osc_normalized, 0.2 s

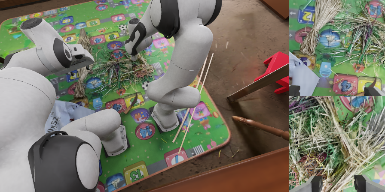R 492 -194 132, 3 0 -100, 80 -59 2, 43. L 334 199 334, 3 -2 -100, 2 -100 2, 78. Camera -139 6 860, 34 -14 -93, -39 -92 0

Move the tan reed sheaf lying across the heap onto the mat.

[0.098, 0.155, -0.014, 0.002, -0.002, 0.142, -0.24, 0.000, 0.000, 0.000, 0.000, 0.000, 0.000, -1.00]
